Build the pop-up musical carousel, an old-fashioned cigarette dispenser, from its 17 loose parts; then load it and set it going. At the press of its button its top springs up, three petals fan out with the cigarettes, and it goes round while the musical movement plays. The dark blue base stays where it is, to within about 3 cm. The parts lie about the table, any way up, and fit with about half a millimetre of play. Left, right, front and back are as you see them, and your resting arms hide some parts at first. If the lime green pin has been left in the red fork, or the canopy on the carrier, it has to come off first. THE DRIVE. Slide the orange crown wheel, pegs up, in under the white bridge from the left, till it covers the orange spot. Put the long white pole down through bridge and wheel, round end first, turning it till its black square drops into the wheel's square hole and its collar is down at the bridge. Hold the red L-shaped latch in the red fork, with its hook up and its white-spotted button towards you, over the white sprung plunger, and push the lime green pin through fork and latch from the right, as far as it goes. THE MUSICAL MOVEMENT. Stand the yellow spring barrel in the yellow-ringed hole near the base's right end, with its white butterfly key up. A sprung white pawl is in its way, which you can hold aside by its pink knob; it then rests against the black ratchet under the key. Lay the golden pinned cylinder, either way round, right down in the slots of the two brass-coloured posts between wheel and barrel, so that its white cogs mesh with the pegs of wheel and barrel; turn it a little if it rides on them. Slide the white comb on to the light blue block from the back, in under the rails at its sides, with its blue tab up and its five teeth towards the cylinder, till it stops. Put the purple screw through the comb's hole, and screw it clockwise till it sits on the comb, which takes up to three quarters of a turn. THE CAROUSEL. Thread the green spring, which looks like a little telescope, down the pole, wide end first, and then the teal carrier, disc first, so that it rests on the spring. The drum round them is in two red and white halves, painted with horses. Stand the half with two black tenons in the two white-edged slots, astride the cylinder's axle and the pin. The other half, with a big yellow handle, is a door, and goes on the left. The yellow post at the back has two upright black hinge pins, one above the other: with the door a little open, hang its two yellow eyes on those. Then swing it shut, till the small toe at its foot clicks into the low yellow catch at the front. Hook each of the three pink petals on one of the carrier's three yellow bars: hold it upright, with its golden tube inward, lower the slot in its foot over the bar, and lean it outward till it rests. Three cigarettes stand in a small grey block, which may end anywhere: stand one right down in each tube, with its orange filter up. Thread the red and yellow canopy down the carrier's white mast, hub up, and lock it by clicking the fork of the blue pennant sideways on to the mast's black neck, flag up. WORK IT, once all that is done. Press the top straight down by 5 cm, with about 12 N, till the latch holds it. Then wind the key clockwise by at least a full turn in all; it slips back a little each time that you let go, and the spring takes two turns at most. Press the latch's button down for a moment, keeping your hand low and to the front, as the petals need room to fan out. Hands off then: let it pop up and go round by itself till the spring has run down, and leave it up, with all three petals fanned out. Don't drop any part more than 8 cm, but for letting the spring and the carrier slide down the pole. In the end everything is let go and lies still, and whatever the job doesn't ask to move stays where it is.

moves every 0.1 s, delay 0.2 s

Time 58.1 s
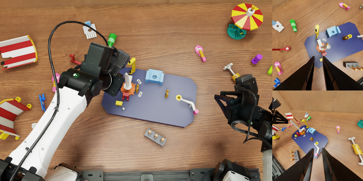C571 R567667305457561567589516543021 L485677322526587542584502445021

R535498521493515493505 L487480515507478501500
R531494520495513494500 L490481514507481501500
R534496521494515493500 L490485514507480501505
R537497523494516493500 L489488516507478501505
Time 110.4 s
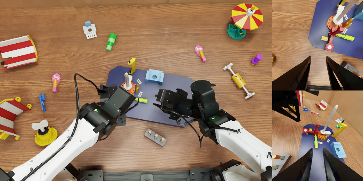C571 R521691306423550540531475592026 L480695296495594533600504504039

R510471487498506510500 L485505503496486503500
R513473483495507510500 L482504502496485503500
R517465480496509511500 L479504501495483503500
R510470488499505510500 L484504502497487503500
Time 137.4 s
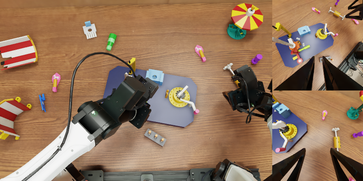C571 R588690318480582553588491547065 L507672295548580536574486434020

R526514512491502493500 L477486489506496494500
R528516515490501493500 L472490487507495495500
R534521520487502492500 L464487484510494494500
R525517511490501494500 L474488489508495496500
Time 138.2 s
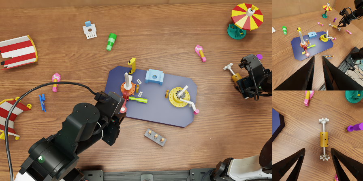C571 R603702328492593537589490545065 L489661286554563556578487439020

R504511506498499498500 L465485486515494500500
R500502505 L469490488513495502500
R499501504 L480494491509498502500
R499501504 L486496491507500502500
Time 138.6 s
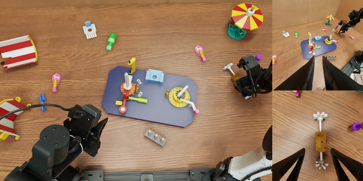C571 R606708329493594533589491545065 L476655282550550571583495445020

R499501504 L488496491506501502500
R499501504 L490494490506502502500
R499502502 L494493490506504502500
R499502501 L499491489507506501500
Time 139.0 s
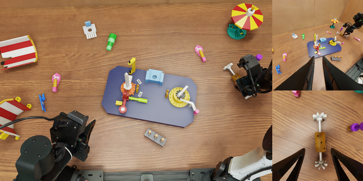C571 R606708330494594533589490545065 L470654281543548577587500451020

L502487489509507501500
L506483489510509501500
L506481490510509501500
L506480491511509502500
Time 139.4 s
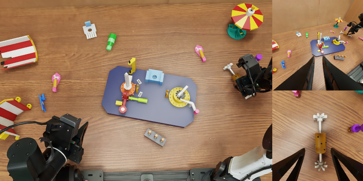C571 R606709330494594533588490546065 L465656279539548578589501455020

L509480495512511502500
L512480499513513503500
L511481500513513504500
L509483500511510504500
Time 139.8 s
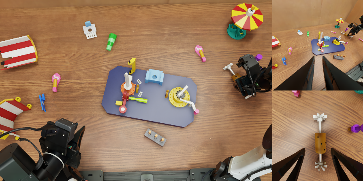C571 R606709330494594533588490546065 L465655277539547579590499456020

L506485501509507504500
L505487501508505503500
L504492500504503500500
L501496500
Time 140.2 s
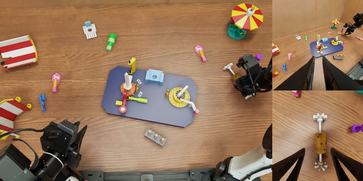C571 R606709330494594533588490546065 L467652277544542579586506449020

hold
hold
hold
hold
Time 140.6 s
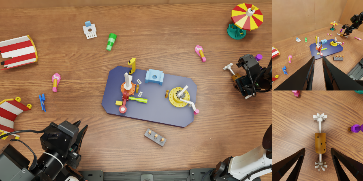C571 R606709330494594533588490546065 L467651277545540579585507448020

hold
hold
hold
hold
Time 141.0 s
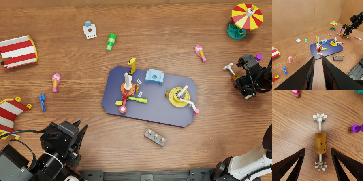C571 R606709330494594533588490546065 L467651277545541579585507448020

hold
hold
R501505505502500498500
R501510508504499497500
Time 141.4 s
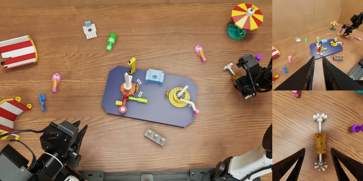C571 R606709330494594533588490546065 L467651277545541579585506448020

R499513505502499498500
R497518497499500500500
R495520493
R495520491497500501500
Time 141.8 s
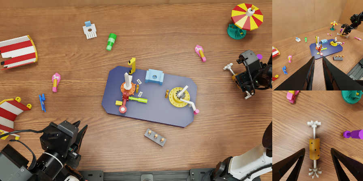C571 R608709336498591540587482546065 L467651277545541579585506448020

R494520490496500501500
R494520489496500501500
R494520489496500501500
R494519489495500501500
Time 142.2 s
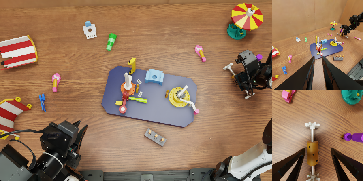C571 R608711338498591542586480546065 L467651277545541579585506448020

R494517488495500502500
R494514487495501502500
R495511488496501502500
R495510488497501501500
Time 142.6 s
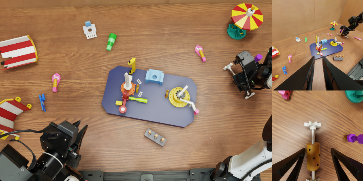C571 R607714338498591541586481547065 L467651277545541579585506448020

R495510488497501501500
R495510488496501502500
R496507490497501502500
R498504494
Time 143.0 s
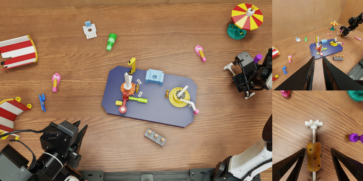C571 R607715336498592539586482547065 L467651277545541579585506448020

R498503495
R500500498
hold
hold
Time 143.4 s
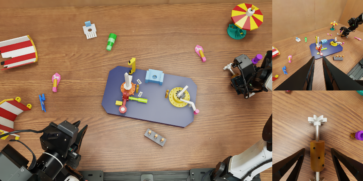C571 R606716335497592538587483547065 L467651277545541579585506448020

hold
hold
R500499500500500500460
R500499500500500500460
R501499501500500500460
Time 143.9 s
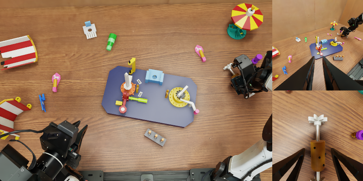C571 R606717335497593538587484547045 L467651277545541579585506448020

R501499501501500500464
R501499501501500500464
R500499501500500500464
hold
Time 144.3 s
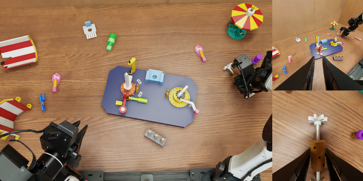C571 R606717335497593537587484547036 L467651277545541579585506448020

hold
hold
hold
hold
hold
hold
hold
hold
R501499501
R501499502
R500499502
R500499502
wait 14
R500490500
R500481500
R497466503502498499490
R495452507504497498490
R479442516507493495490
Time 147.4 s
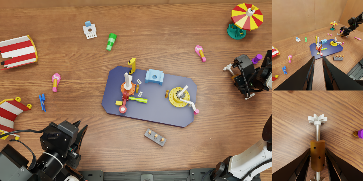C571 R605715333495594533587488547036 L467651277545541579585506448020

R465438524509488493490
R451442522509485493490
R448447517508486494490
R449450510507487494490
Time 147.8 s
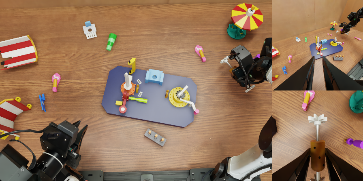C571 R594700339494593535580483558036 L467651277545541579585506448020

R449450508508487494490
R454456504508488495490
R459461502509490496490
R463467499508491496490
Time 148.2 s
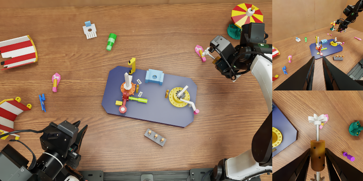C571 R576688342492593537567478571036 L467651277545541579585506448020

R477474498506495497490
R475476497507494497490
R472477496507493497490
R462477494508491498490
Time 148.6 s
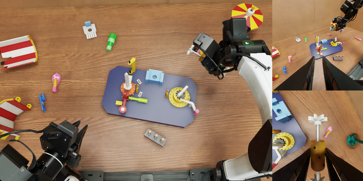C571 R565684341491592538559474576036 L467651277545541579585506448020

R473479495507494499490
R474483494507494499490
R471487493508493498490
R462489490508491498490
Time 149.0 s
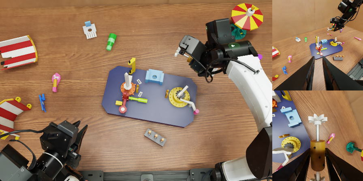C571 R554682340489591540551471581036 L467651277545541579585506448020

R474492488506494499490
R478501484504494499490
R477507482504494498490
R468511478504491498490
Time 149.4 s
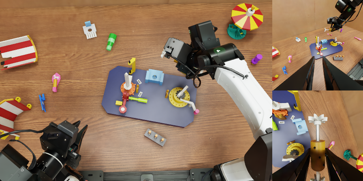C571 R542680339485588544542465584036 L467651277545541579585506448020

R478507482503494499490
R481507481504495499490
R480508480505494499490
R473512475505492499490
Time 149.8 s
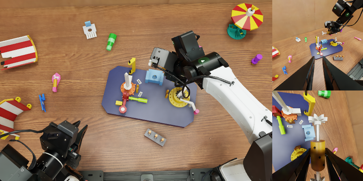C571 R532684335481587545532462587036 L467651277545541579585506448020

R482509479503494499490
R485509479503495499490
R484509480505495499490
R488507481504496499490
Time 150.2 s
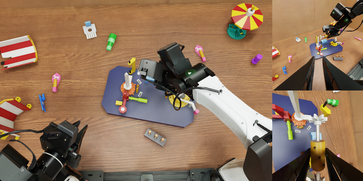C571 R522688330477586546523459588036 L467651277545541579585506448020

R493507482503497499490
R497506486504499500490
R499510488503499500490
R502513489
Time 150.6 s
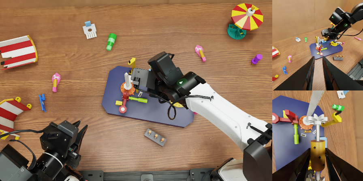C571 R516692325474585547517457588036 L467651277545541579585506448020

R505509492
R506510493
R506511495
R507513495
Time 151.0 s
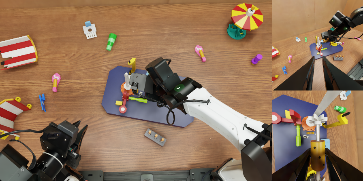C571 R515694324473584547517456588036 L467651277545541579585506448020

R508515494
R509516494
R509517494
R509518494
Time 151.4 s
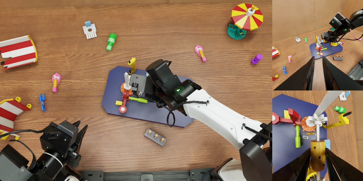C571 R515696324472583548517455587036 L467651277545541579585506448020

R509516494
R509514494499501498490
R509512495
R508511495
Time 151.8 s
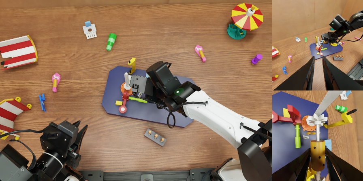C571 R515698324472583549517455587036 L467651277545541579585506448020

R509510495498501498490
R508510495498501498490
R507508496
R504504497
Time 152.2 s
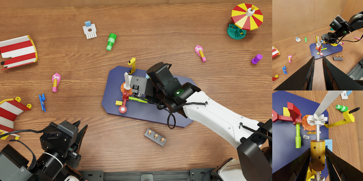C571 R516699323473583548517455588036 L467651277545541579585506448020

R502501499
hold
hold
R502502501
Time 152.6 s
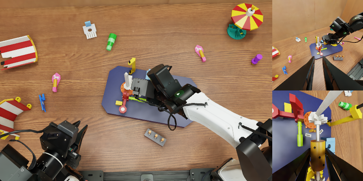C571 R517701322474584547517456588036 L467651277545541579585506448020

R504504502501500499490
R505506502
R505505502
R503506502
R502508502
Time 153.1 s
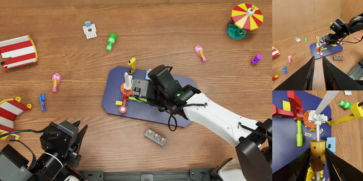C571 R518702322474584548517455588036 L467651277545541579585506448020

R501507501
R502507500
R502504501
R502504501
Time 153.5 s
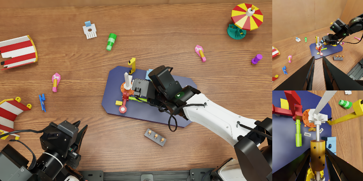C571 R518703322474584548518455588036 L467651277545541579585506448020

R502504501
R501503501
R501503500
hold
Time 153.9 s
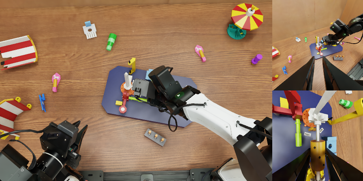C571 R518703323474584548517455588036 L467651277545541579585506448020

hold
hold
R501501501
R501502501
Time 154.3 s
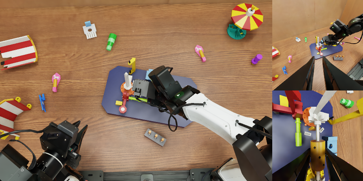C571 R518704323474584548516455588036 L467651277545541579585506448020

R501503500
R500504498
R500505498
R500506498500500499490
R499508498
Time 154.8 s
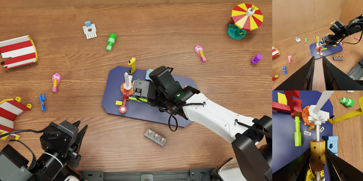C571 R518705323474584548517455588036 L467651277545541579585506448020

R499509498501499499490
R500509497
R501509497
R501511498
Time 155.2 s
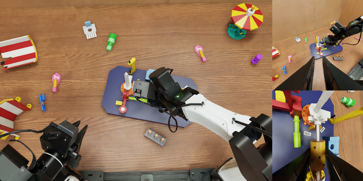C571 R518707323474583549517454587036 L467651277545541579585506448020

R501510498
R501506498
R501504498
R501504498
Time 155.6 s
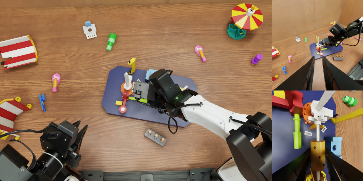C571 R518708323474583549516454587036 L467651277545541579585506448020

R501504498
R501504498
R502504498
R502504498
R501504498
R502504499499500499514
R501504498499500499508
R501504498499500499507
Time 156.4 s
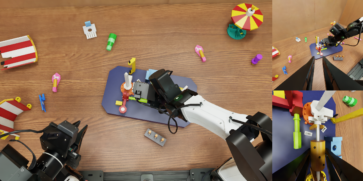C571 R518708323474583549516453587036 L467651277545541579585506448020

R500501498
hold
R499499499
R499499499
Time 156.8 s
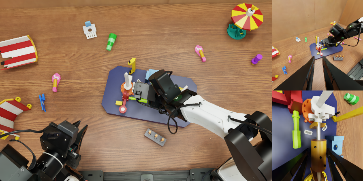C571 R519710323475583549516453587044 L467651277545541579585506448020

R501492495 L498510509496499503500
R501492495 L499506514498497500500
R502483494 L498518520488486489500
R501484495 L485524520483477486500
R502479493 L479530529483476491500
R502478491 L479528537486479496500
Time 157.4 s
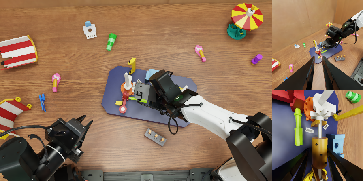C571 R520708321477584548515454588044 L470650281552539576579512440020

R503473489502500503500 L482531543487482498500
R500477493502500503500 L485527531489485499500
R502475494502502507500 L486526529491486500500
R505473494500503510500 L487523532494488501500
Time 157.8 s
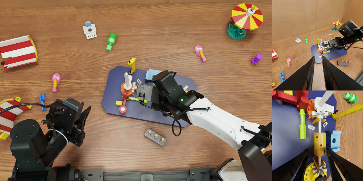C571 R522703319477585548515454588044 L467656293542546578587502451020

R508467493500505513500 L488528538492488501500
R505473495500504512500 L490527527492490502500
R505476494499505513500 L491525527493490502506
R507478492498505515500 L491522531495489502506
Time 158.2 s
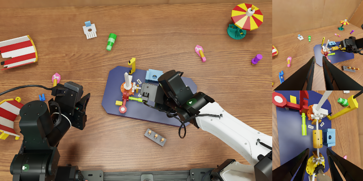C571 R524696317472582550521454586044 L465661304536551578591499459020

R509473492498507517500 L490527536493488502500
R505477493498505515500 L490525525493490502500
R504477492498504515500 L490522525495490502507
R506479489497504516500 L491517530498490503507
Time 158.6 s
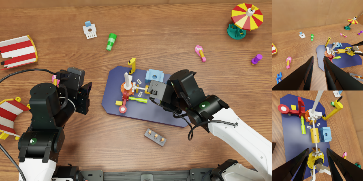C571 R528690315466579552531457585044 L464668314531557577594496465026

R508474488498505517500 L491520536496489503500
R503478491499504515500 L492515525497490503500
R503479490498503515500 L492507528499490503507
R505480488497504516500 L492502535502489503507
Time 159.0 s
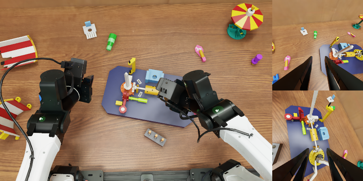C571 R531684313459574553540462584044 L463676324525562574596495472032

R507475486498504518500 L491507542501488503500
R503478488499503515500 L492506530500490503500
R502480487499502515500 L492505530500490503507
R504481485498502516500 L492503536502490503507
